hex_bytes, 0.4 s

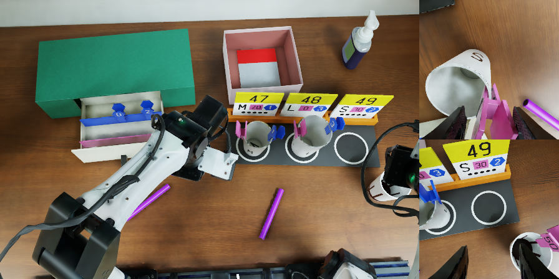R 386 658 217, 12 78 61, 98 1 -20, 38. L -31 795 240, 3 100 10, -22 10 -97, 36. Camera 897, 1 93 36, 100 -1 0

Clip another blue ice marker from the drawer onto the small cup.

8008008008008008009CD7F37F469690085A7ECA03
